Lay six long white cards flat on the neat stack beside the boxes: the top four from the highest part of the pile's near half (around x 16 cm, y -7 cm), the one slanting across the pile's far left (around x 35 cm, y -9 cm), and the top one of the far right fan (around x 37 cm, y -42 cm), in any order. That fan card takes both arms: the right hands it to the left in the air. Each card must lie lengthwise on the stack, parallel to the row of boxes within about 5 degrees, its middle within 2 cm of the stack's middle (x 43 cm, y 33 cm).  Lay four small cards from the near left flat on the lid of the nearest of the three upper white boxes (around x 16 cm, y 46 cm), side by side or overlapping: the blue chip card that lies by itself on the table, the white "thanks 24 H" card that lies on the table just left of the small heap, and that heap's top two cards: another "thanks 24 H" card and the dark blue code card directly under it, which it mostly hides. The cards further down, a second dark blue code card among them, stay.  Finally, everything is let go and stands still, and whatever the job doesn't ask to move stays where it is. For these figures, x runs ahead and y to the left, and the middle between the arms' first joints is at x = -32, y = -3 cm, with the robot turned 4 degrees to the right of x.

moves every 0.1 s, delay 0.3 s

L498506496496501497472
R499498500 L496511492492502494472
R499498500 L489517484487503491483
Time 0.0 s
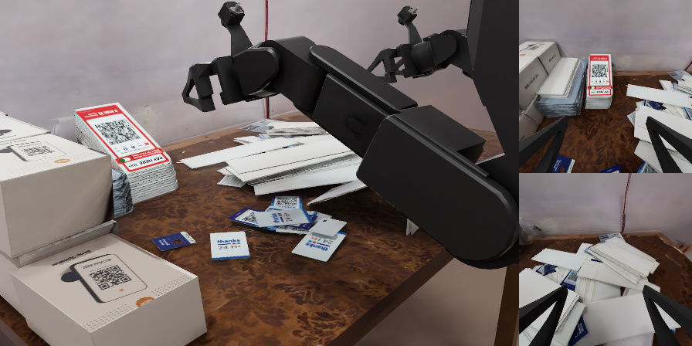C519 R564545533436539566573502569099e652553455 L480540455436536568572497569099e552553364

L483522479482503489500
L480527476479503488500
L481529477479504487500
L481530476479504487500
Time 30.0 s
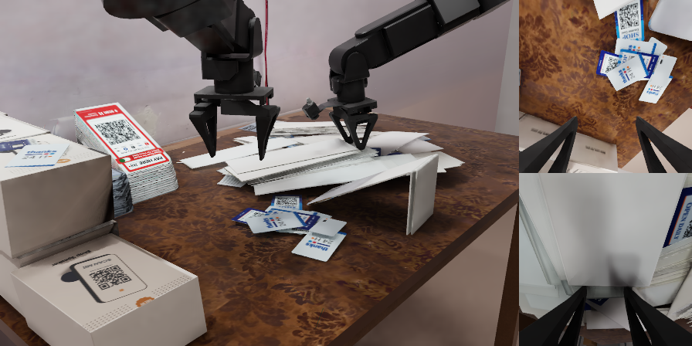C519 R549580515514599504469500595049e609492528 L492562435501600501593499464073e475482365

R499501498 L505517500499530501500
R502492499 L506516501499530501500
R505483500e503483506 L507516502499529501500
R503473499499499503540e508477509 L506521501500525500500
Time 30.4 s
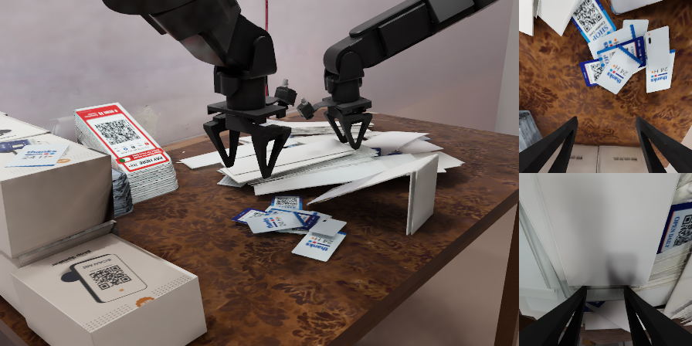C519 R547580515513599504469500595049e606490528 L496568435500600501567501425073e475482371

R503468502500499504540 L504527501499520500500e504517514
R498457491496499511537 L501529498498511500500e505519509
R490445481493498518518 L504529498499505499500
R484430477492498523508 L501521498
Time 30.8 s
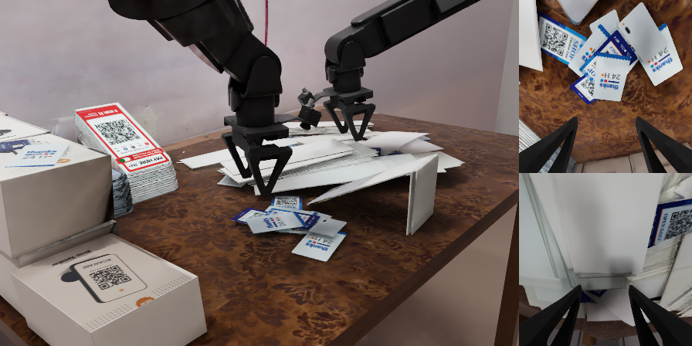C519 R548572515512599504470500595082e609485531 L497575437498600502532503405073e475485377

R483425477493498525500 L500517497
R486431475493497523500 L500512497
R489437477493497521500 L501507497
R492453484495498516500 L501505497
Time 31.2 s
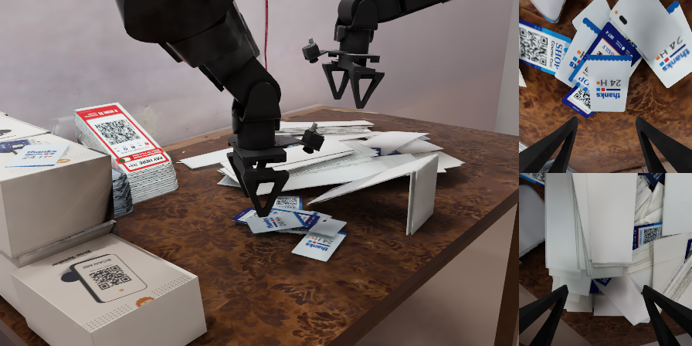C519 R542549509485599495470500595099e620477535 L498582437499600503528503404073e476489380

R495466490497499511500e515501501 L502504498
R499483495499500505500e509504500 L501505497
R500493497 L501505497
R504503497 L501504498
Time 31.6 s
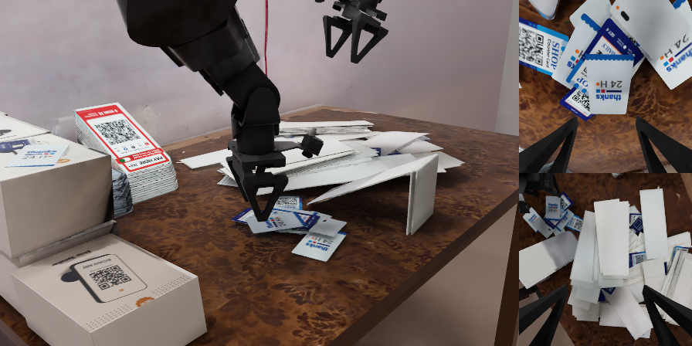C519 R538530503464592488467500595099e627473537 L498583437499600503528503404073e476490380

R504504498 L501502499
R504504498
R504504498
R504503498
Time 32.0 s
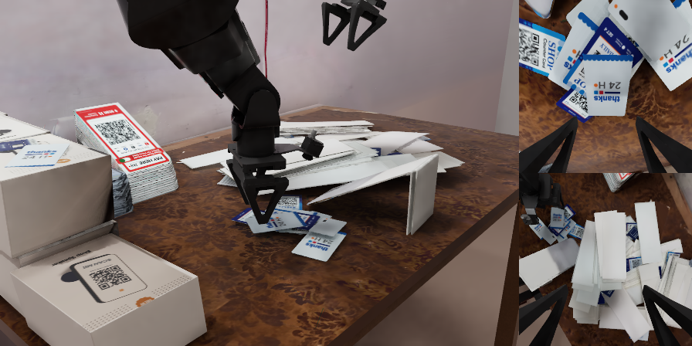C519 R537528502461591488468499595099e628473537 L498584437499600502528502404073e476490380

R502500500
hold
hold
hold
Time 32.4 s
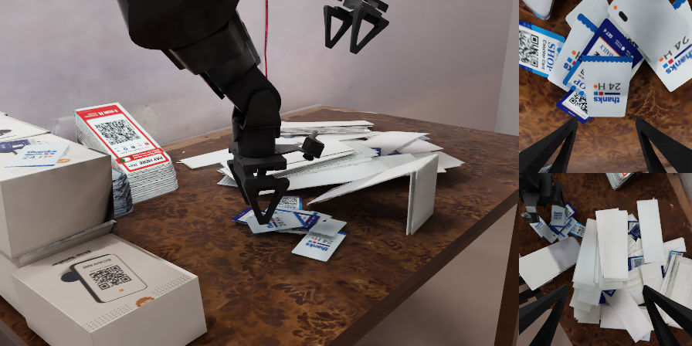C519 R538529502462592487467500595099e629474537 L498584436500600502528502404073e477490380

R504511505501500495460 L501503500
R509522509503500489460 L503506501
R514542517506501481464 L504508501499500500500
R518557521508501475484 L504508502
R518564522508501472500 L503507503
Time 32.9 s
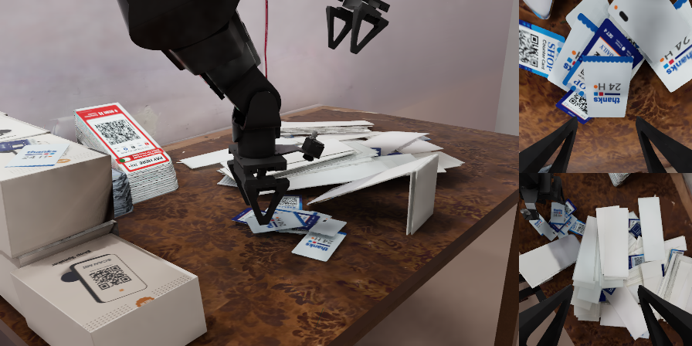C519 R540531503467594489467500595065e627475536 L499585436499600502529502404073e477491381

R520565524508502472500 L502507502
R515562521506503480500 L501504500
R511559515504502487500
R508545509502502492500e479510493
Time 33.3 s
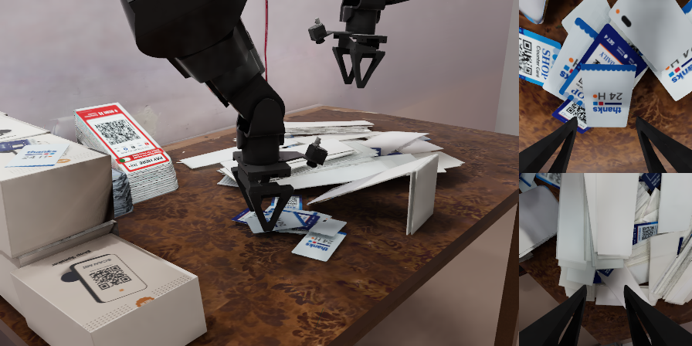C519 R549553511503600500468501595049e619478535 L500588437500600501529501404073e477493382

R504532505501501496500e483504494
R500513503
R497502505
R496498503
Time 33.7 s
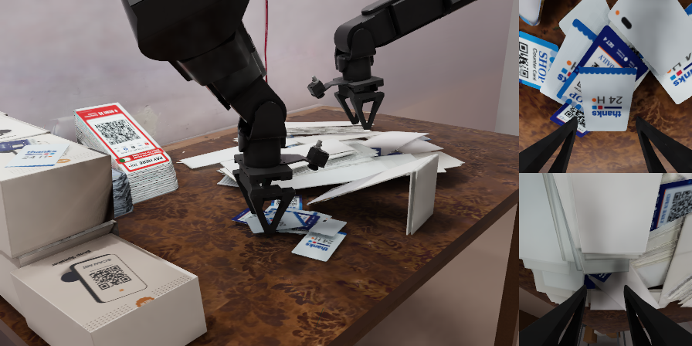C519 R554572514516599502469503595049e612484532 L501589437500600501528501404073e478493383

R495498502
R495498502
R496498502
R497499502
R498499502
R498498502
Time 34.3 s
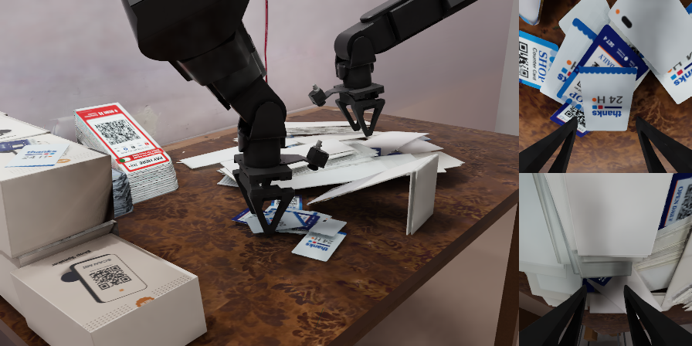C519 R553573515516599503469502595049e610484531 L500589437500600501528501404073e478493383

R498498501
R499499501
hold
hold
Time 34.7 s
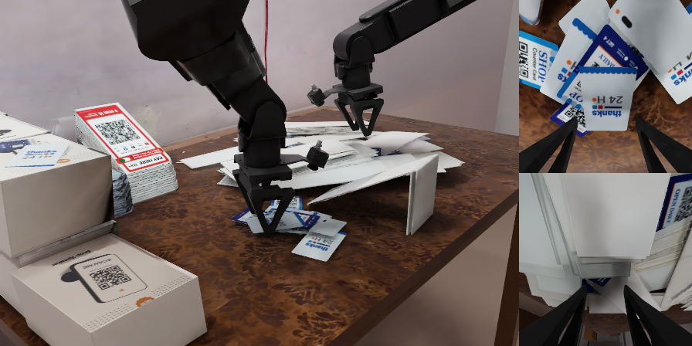C519 R553573515515599503469502595049e610484531 L500589437500600501528501404073e478493383

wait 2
R501507501 L500502500
R501514501 L500505501
R503518500 L500504500
R505519498 L501503499
R508520495 L503503500
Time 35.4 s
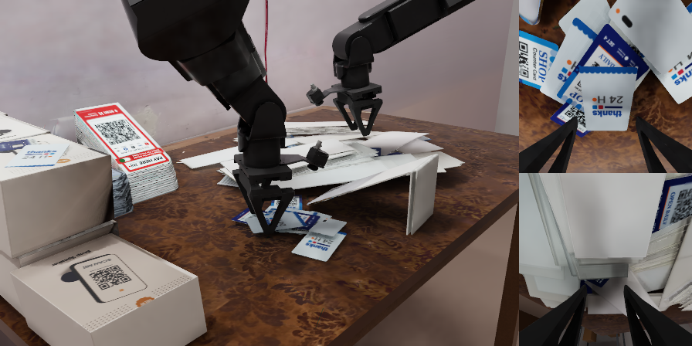C519 R552574516514599505469500595049e609484531 L500589437499600502528502404073e478493383

R508519496 L503503499
R506513496 L503503499
R505508496 L503502500
R504506496 L502501500499500500472
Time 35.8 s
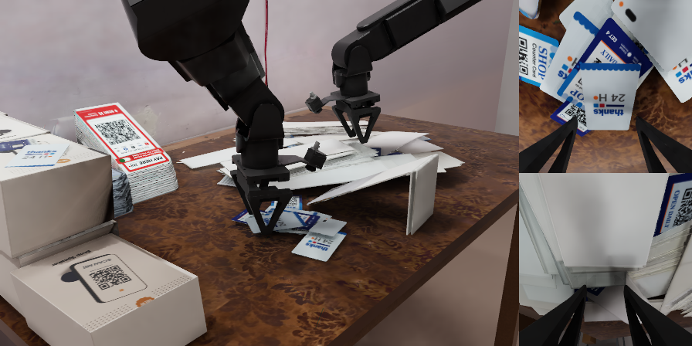C519 R552578517514599505469500595049e608486530 L500589437499600501529502404073e478493383

R504506496 L501500500499500500472
R504506496 L500500500500500499483
R503505496 L500500499500499499492
R502502497 L499500499499499500492
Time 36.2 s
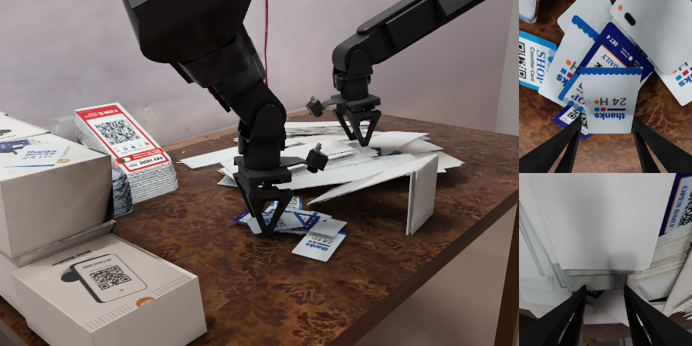C519 R552579517515599505469500595049e608487530 L500590438499600501528501404054e478494383

R500501499 L499500498499500500492
hold
hold
hold
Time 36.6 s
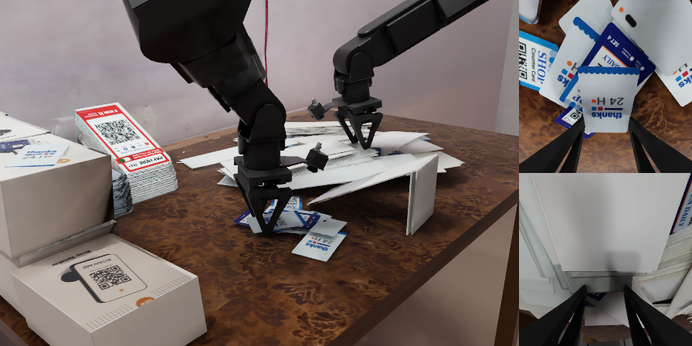C519 R553580516515599504469501595049e608488530 L500590437500600501529501404054e478494383

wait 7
R498501498 L500493500
R495501497 L500486500
R492501496 L500472500
R490501495 L497459502
R489501495 L492443501504498500490
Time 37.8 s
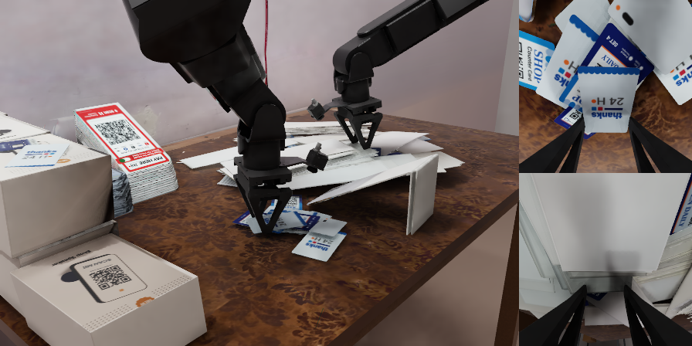C519 R553580516516599504469501595049e608488530 L500589436500600498529499404054e477492382

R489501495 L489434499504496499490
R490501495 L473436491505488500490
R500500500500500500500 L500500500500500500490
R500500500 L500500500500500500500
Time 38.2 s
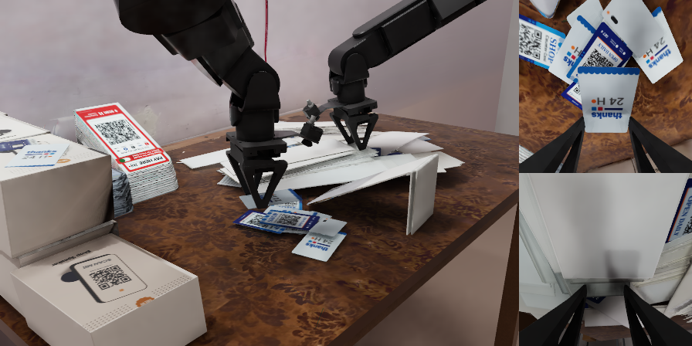C519 R550581516516599505469500595049e605488529 L495569433501600497536497407047e475485378

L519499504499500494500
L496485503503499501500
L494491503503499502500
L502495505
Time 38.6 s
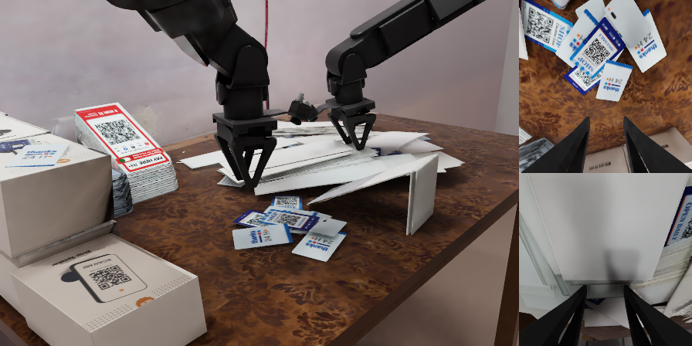C519 R550581516517598505469500595049e605488528 L495568432503600496538495408042e474480374

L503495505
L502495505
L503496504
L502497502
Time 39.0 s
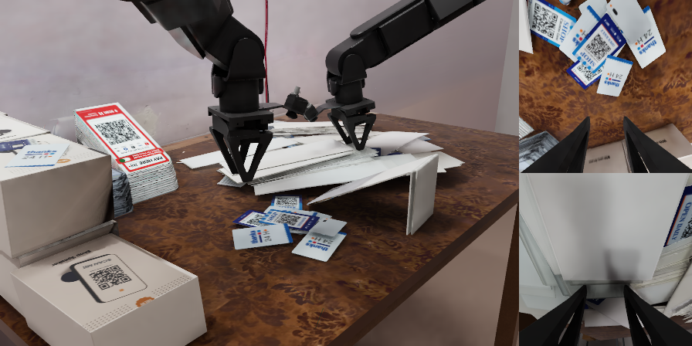C519 R550581516516598505469500595049e605488528 L493567432501600496540496408042e474479373

L502498501
hold
hold
hold
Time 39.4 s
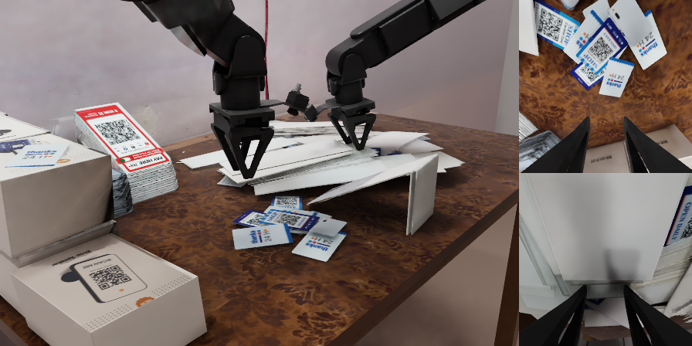C519 R550581516516598506469500595049e605488528 L494566432502600498539497408042e474479373

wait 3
R503496501 L501501499500495500540
R506491502 L502502498501489499540
R505480503 L507506494501479497540
R501469506500500502500 L508510492501471497525
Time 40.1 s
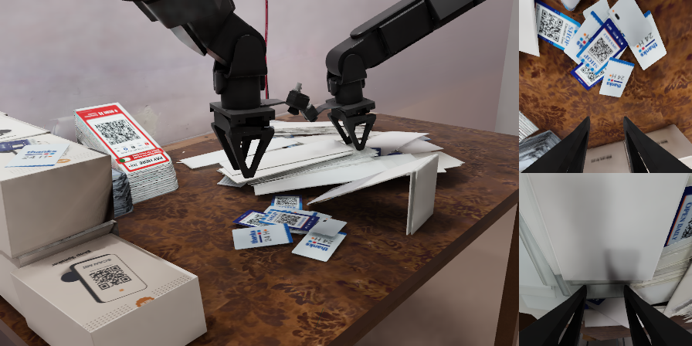C519 R550581515516599505469500595049e606488529 L493566433500600499542499409055e474479372

R490455500498500509540 L512514488500469496514
R480444497497500515540 L513513489500469496505
R477436490495500520538e525468513 L513512491501469496500
R477434485494499522518e527471511 L514512491502468496500
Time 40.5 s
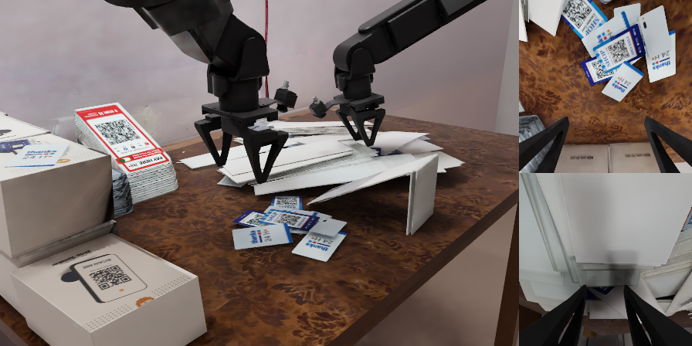C519 R553574514515599503469502595062e611485531 L493568432501600503574501432098e475481366

R478430485495498523508 L514512490502468496500e509521480
R478430484494499523500 L515511490501469495500e510522481
R481437485495499520500 L515515492501472495500
R482443488496499518500 L513517494501475496500
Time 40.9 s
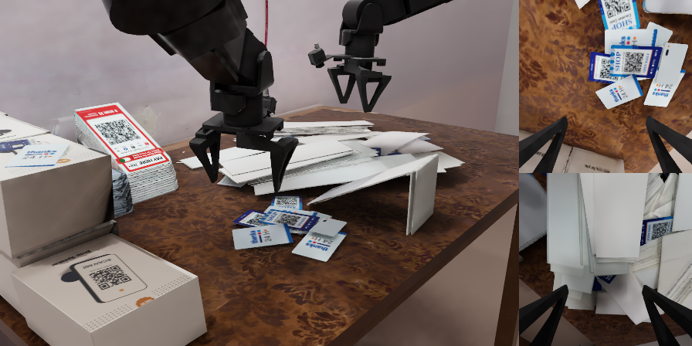C519 R546552508488599494468502595098e620477535 L495572430500600508597502475099e477487360

R486458492497500514500e513496502 L512523496501484496500
R490468497499500510500e510499501 L511528499500493497500
R494482501500500506500 L508526501499497498500
R499494501 L502524499498498499500
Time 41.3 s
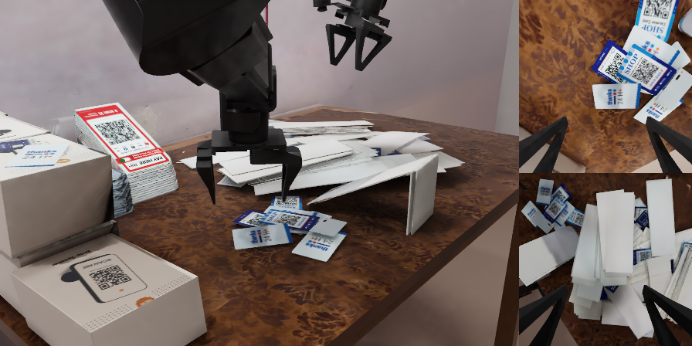C519 R540533501466593486467502594099e627473537 L497577427500599511599499511099e480494356

R499498503 L500516496498498499500
R498497503 L501511496
R498497504 L503508497
R498497504 L503508497
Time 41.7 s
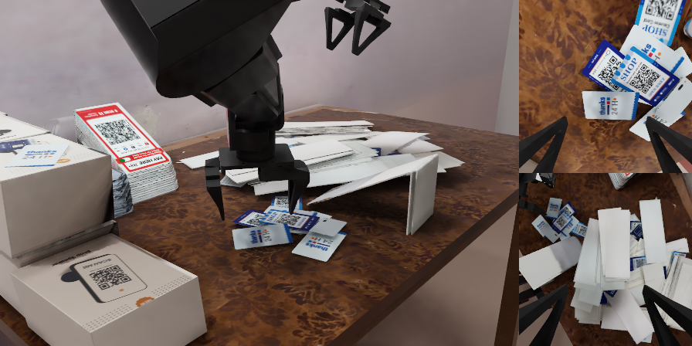C519 R539529501462591486467501594099e629473537 L498582429501599512599498513099e482497357

R498497504 L503508497
R499497503 L503508497
R499497503 L502506498
R499498502 L501504499
R499499501 L501503499
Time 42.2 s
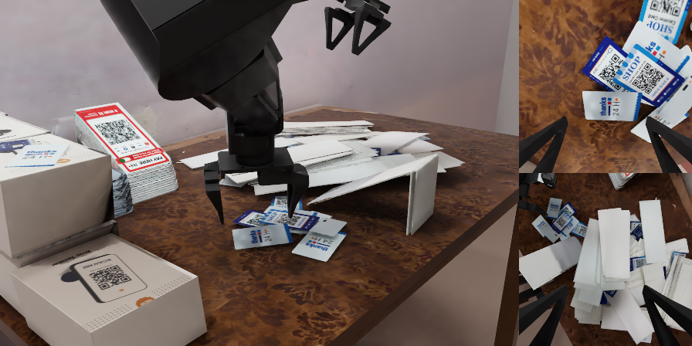C519 R538529501462591486467501594099e629473537 L499584428501599511599497514099e482498357

L501502499
hold
hold
hold
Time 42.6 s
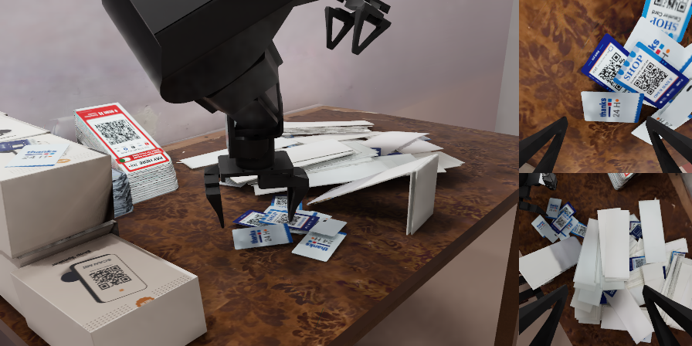C519 R539529501462591486467500594099e629473537 L499584428501599511599497514099e482499357

L501504500500501499500
L503509499499501498500
L503512499
L504513499499500498500
L503511499499500497500
L503511499
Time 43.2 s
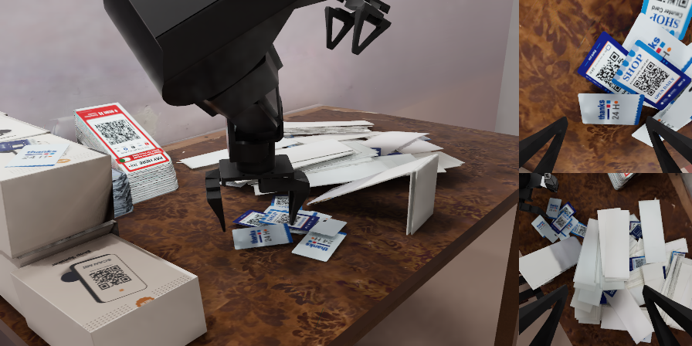C519 R539529501462591486467500594099e629473537 L500588428503599510599496513099e482500358

L500506499
L501502500
hold
hold
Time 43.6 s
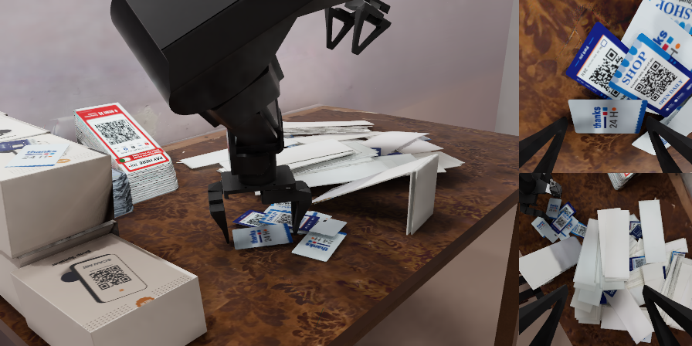C519 R539529501462591486467500594099e629473537 L500591428505599509599494513099e483502359

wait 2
L500500500500501500478
L500500500500501500478
L501500500500501499487
L500500500500500500492
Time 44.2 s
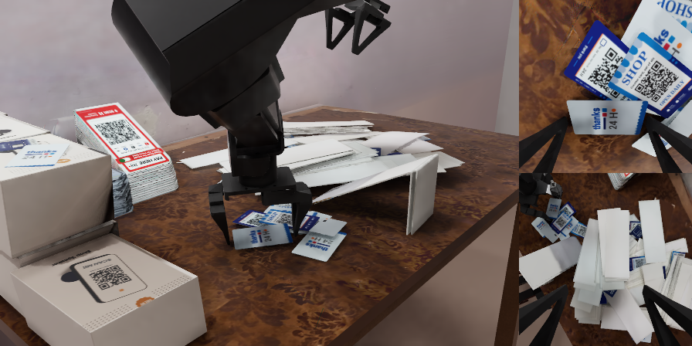C519 R539529501462591486467500594099e629473537 L500591428505599509599494513090e483502359

L500500500500500500492
L501500500500500500492
hold
hold
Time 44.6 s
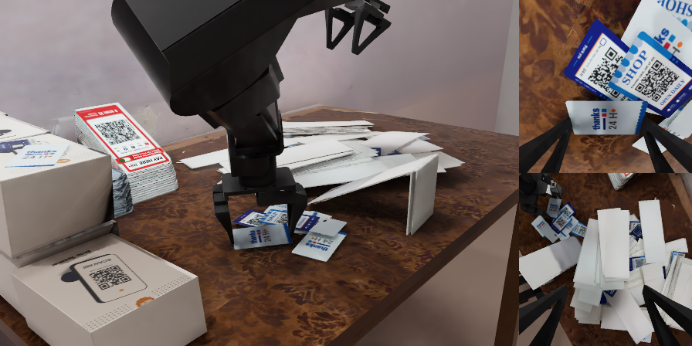C519 R539529501462591486467500594099e629473537 L500591428505599509599494512086e483502359

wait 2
L501494500
L501488500
L500479501
L500472501
L495461503
L494454504
L486446504504500501490
